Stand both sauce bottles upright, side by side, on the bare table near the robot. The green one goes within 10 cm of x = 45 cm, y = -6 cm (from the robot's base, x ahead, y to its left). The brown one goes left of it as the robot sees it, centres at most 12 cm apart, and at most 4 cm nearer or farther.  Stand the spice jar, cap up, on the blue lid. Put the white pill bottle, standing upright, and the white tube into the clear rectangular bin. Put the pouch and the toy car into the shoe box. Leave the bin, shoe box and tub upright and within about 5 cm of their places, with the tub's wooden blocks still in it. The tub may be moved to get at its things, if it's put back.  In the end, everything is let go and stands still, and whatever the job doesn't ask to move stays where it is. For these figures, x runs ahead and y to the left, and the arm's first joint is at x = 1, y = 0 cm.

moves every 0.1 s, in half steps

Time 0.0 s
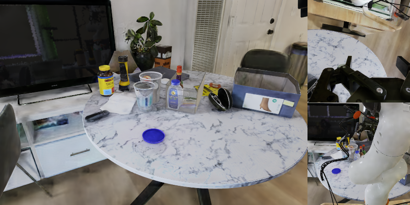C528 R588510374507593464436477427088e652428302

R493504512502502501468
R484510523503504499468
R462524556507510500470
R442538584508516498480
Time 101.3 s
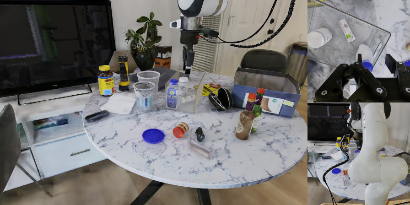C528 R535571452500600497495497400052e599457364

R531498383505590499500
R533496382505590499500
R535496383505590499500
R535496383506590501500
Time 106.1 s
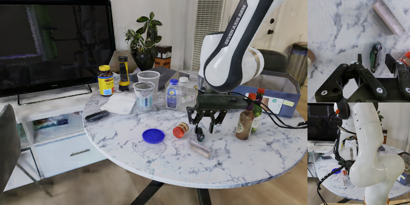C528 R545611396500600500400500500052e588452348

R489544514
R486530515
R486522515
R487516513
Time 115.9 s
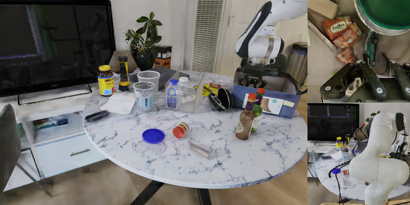C528 R626614483500600500408500540033e616479387

R500500496
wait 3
R503500502
R503500502
hold
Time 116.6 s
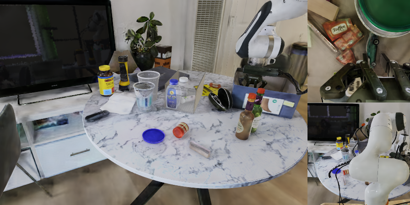C528 R625614482500600500408500540033e615479387

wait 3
R500486500
R502472501
R500440500
R499412497
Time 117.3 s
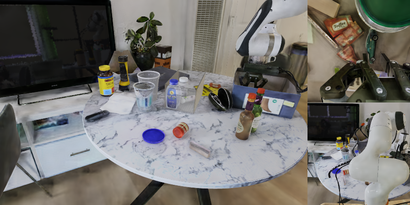C528 R626610484501600502408500539033e615477386

R498374492
R498344485
R494324475493500500500
R487316467493502500500
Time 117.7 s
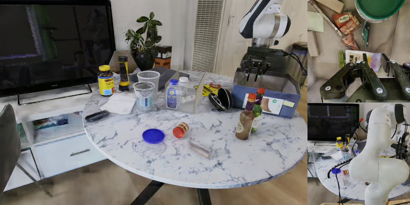C528 R626589486500600503407499538033e615465379

R460346443499506497535
R434378420506508494535
R400432391512510488533
R377470375518512485524
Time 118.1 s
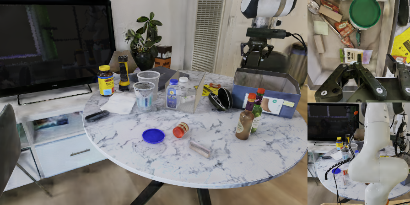C528 R616570478503600508408500540057e613451367

R366496366524512484515
R365504363526512483506
R370504366527512486500
R374498373527514486500
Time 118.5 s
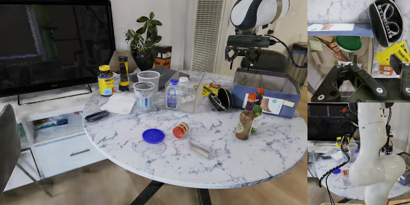C528 R593571459513597520410503543068e605443351

R375494378528514489500
R375492383528514489500
R373492389530514490500
R373494393531514488500
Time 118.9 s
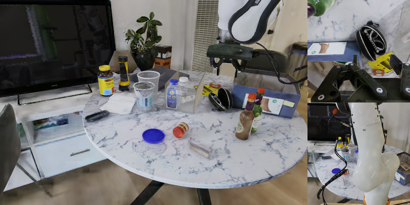C528 R573571440521592532412503548068e599440337

R373494398532512486500
R376494404531514484500
R377494410533514480500
R376492419536514479500
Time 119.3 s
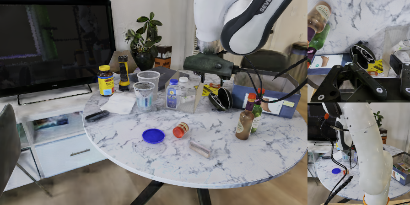C528 R553572420526587541414502552068e592441323

R371496427539514477500
R367500434543514475500
R378528447539514477500
R390556457537512480500
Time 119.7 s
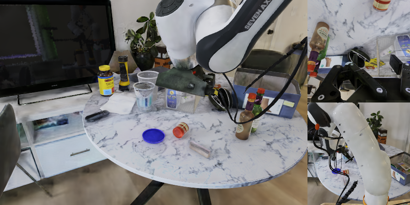C528 R535574405535579551417501555068e582448311

R419588479528510484500
R444610497521508489500
R465618512514508492500
R476620521510506495500
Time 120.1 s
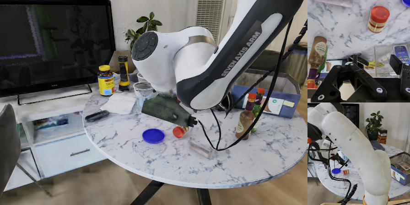C528 R529588399540572556418501557068e571461305

R477598526508506498500
R478576524506504501500
R476548521503504502500
R475528515
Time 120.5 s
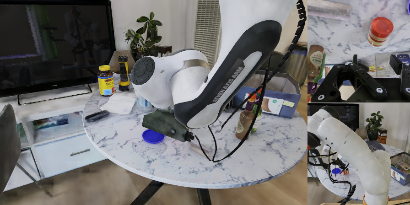C528 R529598401542571557418502558068e565470306

R475516511
R476512509
R480514506
R484514507
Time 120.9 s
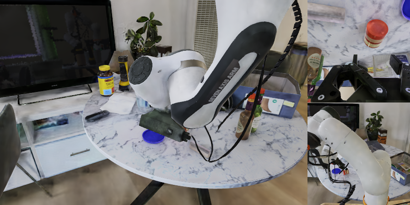C528 R526599402541572557418500558068e565471307

R492510505
R498506503
hold
R504498498
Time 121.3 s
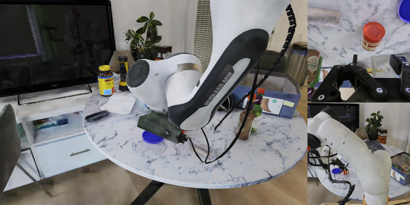C528 R525600403541571557419500559068e564473307

R502494497
R502494497
R502494497
R504496498
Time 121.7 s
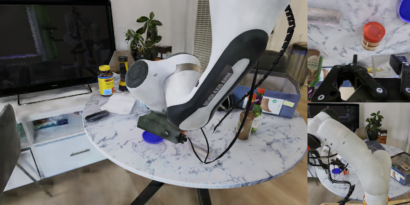C528 R525600403542571557419500559068e563473307

R504496498
R502496497
R502496497
R502496497
R502508497
R502518497
R501536498
R503552499
R502566504
R497574510
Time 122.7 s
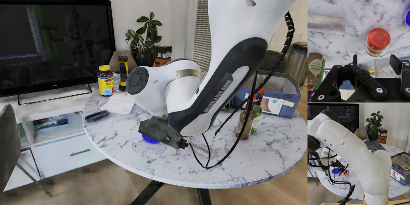C528 R527605401543571556420502560068e562475307

R491570515
R485562517
R485546517
R484532516
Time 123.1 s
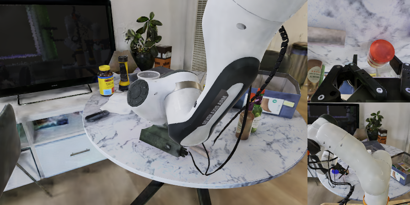C528 R528611401544570557420502560068e560480308

R485524514
R484520511
R486518512501498505460
R487518511500498504460
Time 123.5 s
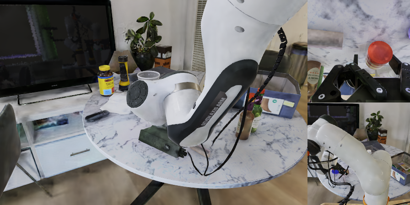C528 R527612402543570557420501559061e560481308

R491518511501498503460
R495514509501498503460
R497508505502498501460
R499508502500498500460
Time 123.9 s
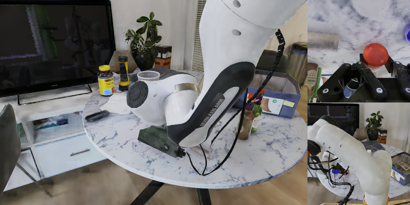C528 R526613403542571557419500559044e560482309

R499508502500498500460
R499508502500498500460
R499508502
R499508502
R499508502
R499508502
R499508502
R499508502
R499508502
R499508502
R499508502
R499508502
R499508502
R499508502
R499508502
R499508502
R499508502
R499508502
R499508502
R499492502
R499478502
R500438500
R500398500
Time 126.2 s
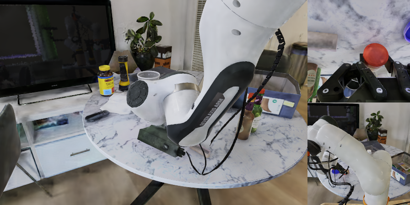C528 R525611404541571558419499559044e560481309

R495376497
R494364487494498499490
R502388478476494502490
R507414474458488507490
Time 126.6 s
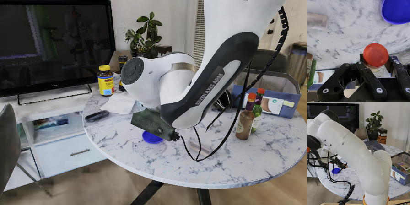C528 R519599405537573557418497557044e563474310

R508440472441484513490
R500458472426482518490
R489466472420480524490
R480464472418476528490
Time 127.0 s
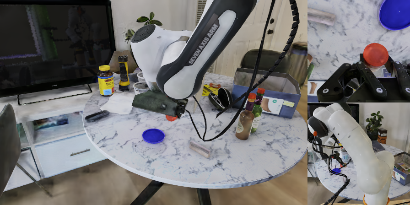C528 R517597404527591533414507551044e570463323

R469462470421474530490
R461464467423472531490
R457466467424472529490
R459470464423472526490
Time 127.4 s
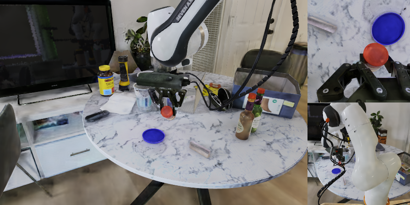C528 R512595403509600498409509540044e578459341

R455470466423470526490
R451474468423470526490
R451484473425470527490
R449494476425470527490
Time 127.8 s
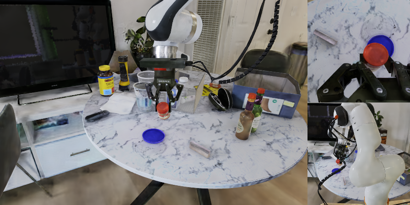C528 R507591400497592462404508527044e582465356

R452502478430470528490
R456506480432472527490
R456522483448476520490
R455536485463480515490
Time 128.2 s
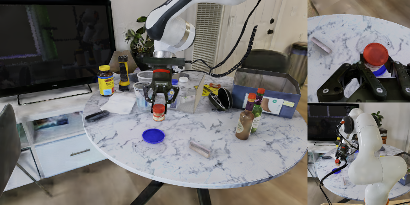C528 R502593400491576436401502517044e583482368

R463558485479484508490
R470572480488486504490
R478562478492488502490
R486546477495488501490
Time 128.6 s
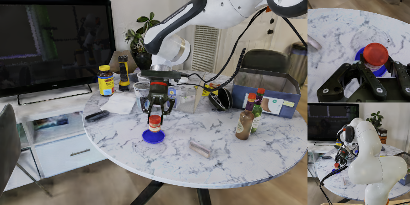C528 R499606399489572431401500515044e581497372

R490528482496488500490
R491516483497490501490
R491510483497490501490
R494510480497490501490
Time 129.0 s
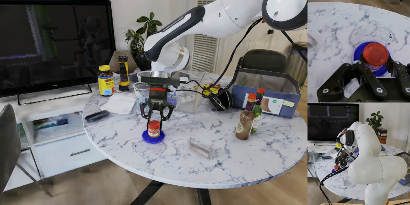C528 R499611400489572431401500515044e581503373

R495504481498488499490
R496504479498490499490
R498504480498490499490
R498504480498490499490
